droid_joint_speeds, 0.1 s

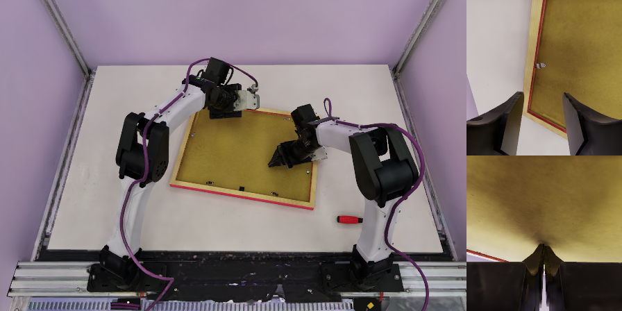R joints 19 113 66 -30 -18 93, 340 -96 24, 11 36 -93, -93 -28 -22, 0. L joints -26 134 113 -36 9 66, 522 60 78, 42 -38 -83, -90 -1 -44, 47. Camera -178 16 968, 50 1 -86, 0 -100 -1

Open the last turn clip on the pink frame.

[-0.01, 0.01, 0.02, -0.02, -0.01, 0.00, 1.00, -0.06, 0.46, 0.58, -0.09, 0.04, 0.04, 0.45]
